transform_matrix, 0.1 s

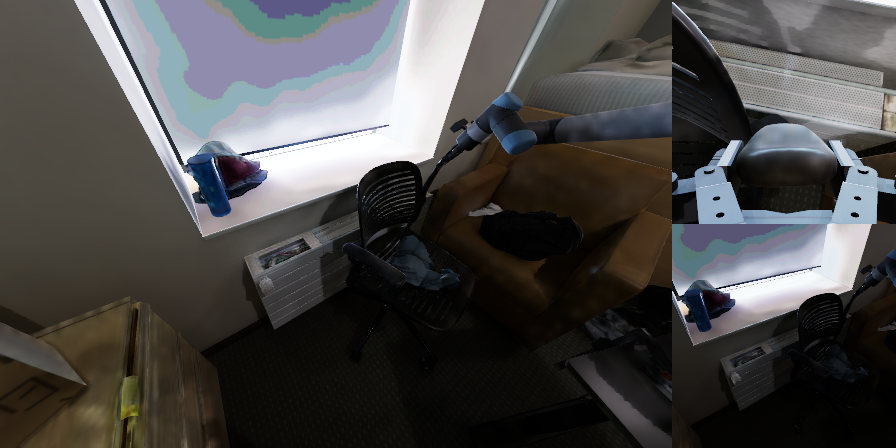R 889 244 95, 40 24 -89, 56 -83 3, 49. Camera 119 874 488, 74 -15 -65, -18 -98 2
matrix: 0.727 0.561 0.396 0.889 0.510 -0.827 0.236 0.244 0.460 0.030 -0.887 0.095; gripper: 0.049

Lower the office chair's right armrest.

matrix: 0.660 0.565 0.495 0.865 0.469 -0.825 0.317 0.231 0.587 0.023 -0.809 0.085; gripper: 0.030
